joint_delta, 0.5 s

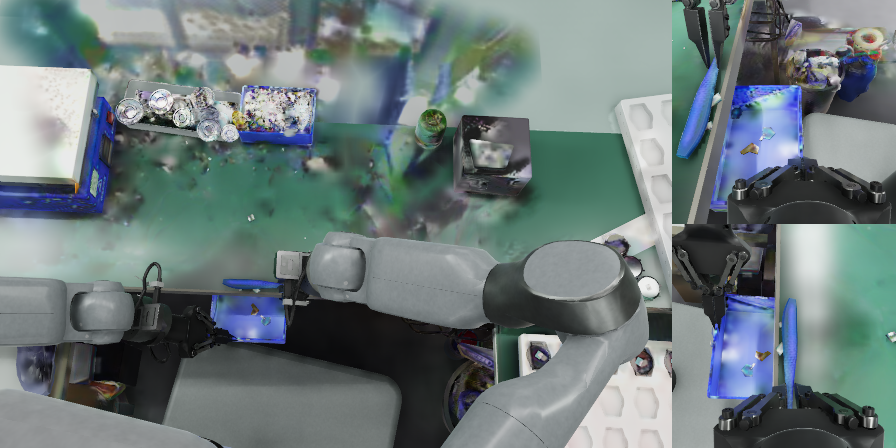R joints 20 61 -99 99 49 -24 -14, 358 19 13, 1 38 -92, 97 21 10, 11. L joints 20 -33 74 -99 -30 8 8, 248 87 -51, 12 -63 -77, -98 -19 0, 2. Camera 132 -136 1184, 30 7 -95, 23 -97 0

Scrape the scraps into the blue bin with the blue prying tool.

R534497488538528479508489 L500500500500500500500498
